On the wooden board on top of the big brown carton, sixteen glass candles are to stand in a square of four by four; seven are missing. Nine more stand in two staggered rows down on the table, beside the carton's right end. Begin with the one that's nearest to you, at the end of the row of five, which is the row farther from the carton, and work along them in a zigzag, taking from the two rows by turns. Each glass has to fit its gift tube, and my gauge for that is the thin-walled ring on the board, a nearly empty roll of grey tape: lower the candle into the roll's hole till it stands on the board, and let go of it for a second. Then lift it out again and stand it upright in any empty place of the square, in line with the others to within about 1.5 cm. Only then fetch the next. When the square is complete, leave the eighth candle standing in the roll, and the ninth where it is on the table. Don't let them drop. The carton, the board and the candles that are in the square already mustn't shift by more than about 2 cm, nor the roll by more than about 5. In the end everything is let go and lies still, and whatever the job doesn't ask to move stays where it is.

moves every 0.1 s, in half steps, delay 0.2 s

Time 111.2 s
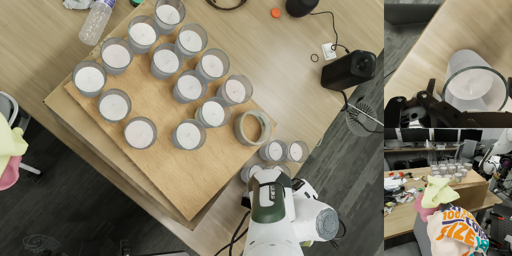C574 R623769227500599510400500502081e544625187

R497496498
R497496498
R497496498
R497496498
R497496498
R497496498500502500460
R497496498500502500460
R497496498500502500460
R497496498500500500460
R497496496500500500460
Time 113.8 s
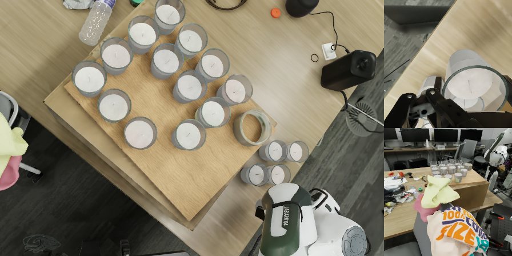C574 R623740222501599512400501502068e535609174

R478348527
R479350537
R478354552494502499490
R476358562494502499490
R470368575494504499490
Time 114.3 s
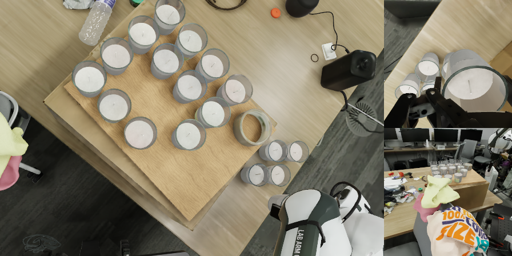C574 R618712227499599513400499501068e526600161

R466378584492504498490
R460392597490502497490
R454404607490502497490
R450424618490502497490
R448438625491504495490
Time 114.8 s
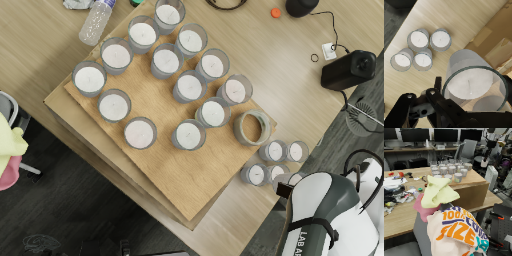C574 R608689244498599514400498501068e522598158

R453460625490504494490
R457478625490504494490
R469500613489504496490
R478514605489504496490
R491524577490504497490
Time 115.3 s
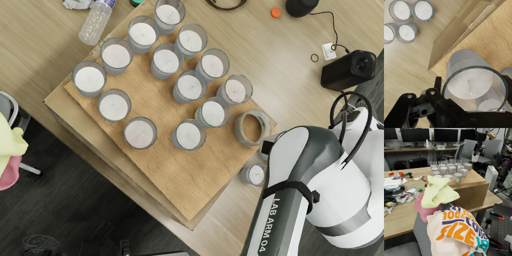C574 R594680266499599514400499501068e520600164

R495528557492504498490
R502522538494504499490
R506510526495504497490
R508502523
R506498522
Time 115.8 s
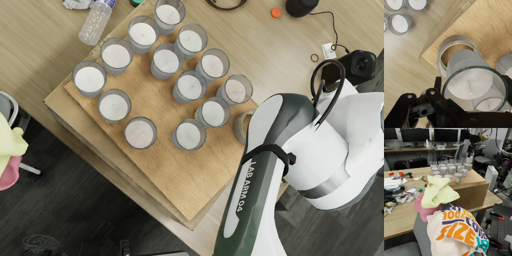C574 R592684272499599511400499501068e520602171

R507500520
R507502520
R506502517
R504504514
R503502506
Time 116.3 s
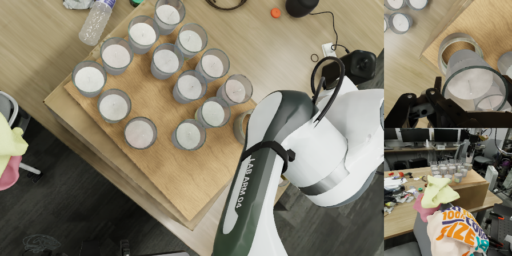C574 R592684274500599511400500502068e520603172

hold
R502498497
R501496494
R501496494
R501498494
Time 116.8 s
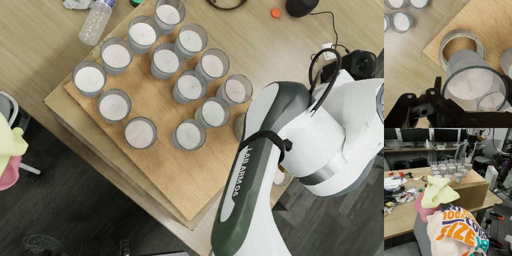C574 R592684275501599510400500503068e520604174

R501498494
R501498494
R501498494
R501500494
R500500496
R500500496
R497500496
R497500496
R497500496
R497500498
R497502498
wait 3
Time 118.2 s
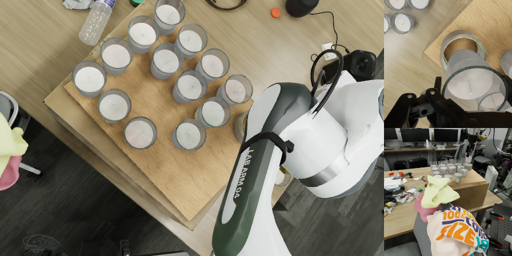C574 R593684275501600510400501503068e520604174

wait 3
R502516505
R505534507
R507552508
R508564511
R508568511
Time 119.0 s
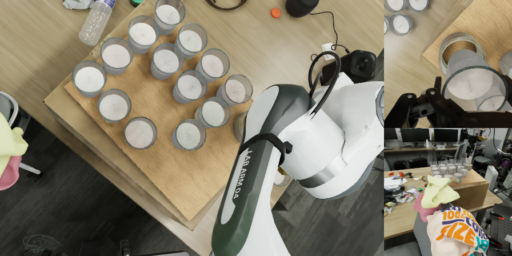C574 R592687274500600509400500503068e520604174

R506566510
R507558508
R505550507
R507540508
R506532510
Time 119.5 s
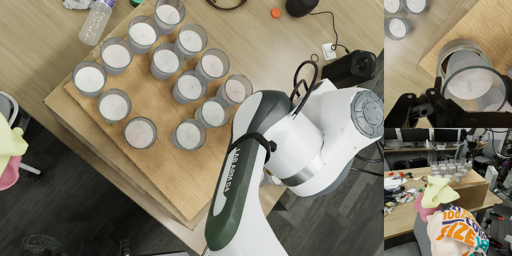C574 R592697273501600508400501503068e520605175

R507522513
R506516515
R507512516
R507510516
R507510516
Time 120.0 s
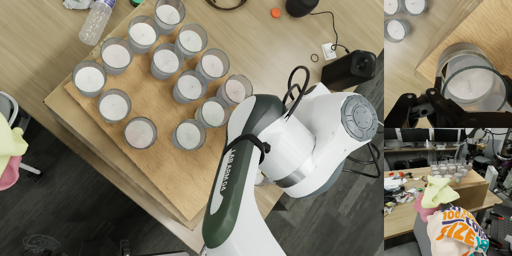C574 R592700272501600508400501503068e520605176

R507510513
R509508509
R508504507
R507502504
R507502504
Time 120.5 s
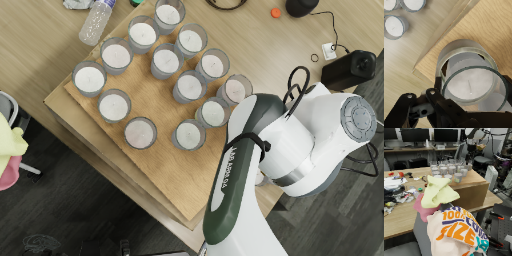C574 R592701274500599510400500502068e521605176

R505502503
R503502502
hold
hold
hold
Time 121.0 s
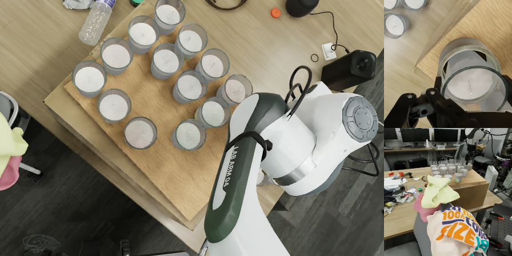C574 R593701274501599510400501502068e521606177

hold
R499500497499500502514
R499500497499500502513
R499500497499500502513
R498500499499500502508
R494498499
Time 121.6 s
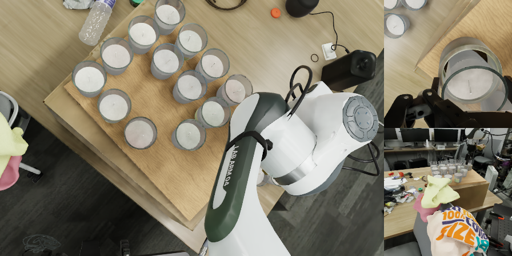C574 R593701274501599510400501503080e521606177

R494496499
R494496499
R492496498
R495498497
R495498497
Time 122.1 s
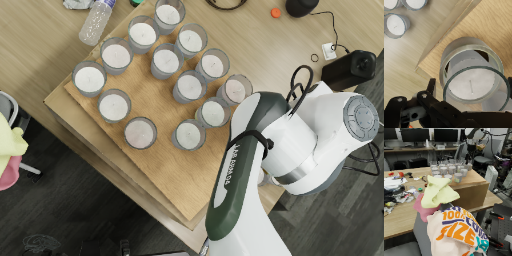C574 R593701275501599510400500503080e521606177

R497498498
hold
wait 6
R498498499500500500460
R498498499500500500460
R498500499500500500460
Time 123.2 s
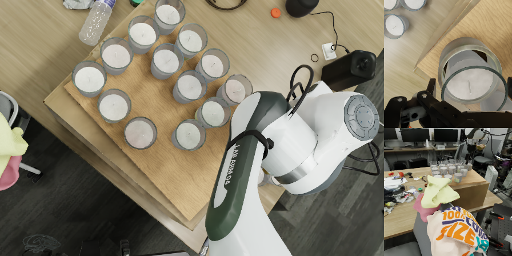C574 R593701274500600510400500503079e521606177

R499500497500500500460
R499502497500500500460
R499502497500500500460
R499502497500500500460
hold
